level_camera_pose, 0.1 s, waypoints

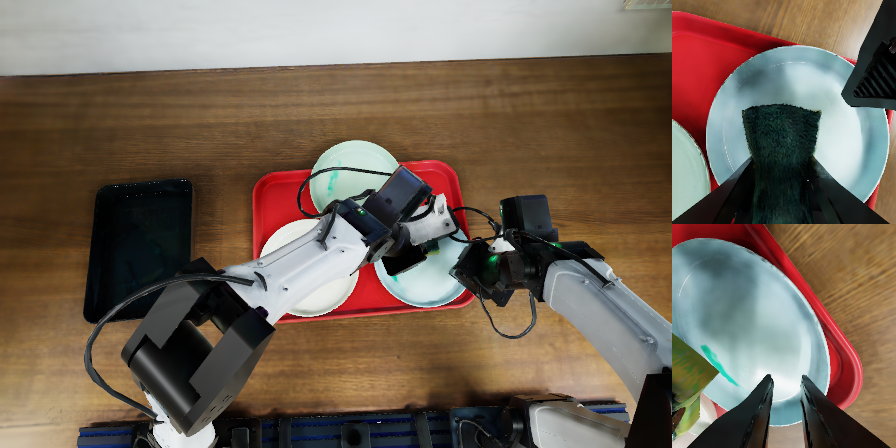R 212 741 194, -30 94 19, 75 35 -57, 20. L 128 712 238, 48 86 17, 36 -2 -93, 34. Camera 790, -1 93 36, 100 1 0
R553685298470594519575535443020 L532678310548586517536498407034

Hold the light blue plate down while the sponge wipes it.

R553685299470593521574536443021 L532678310548586518538498407023
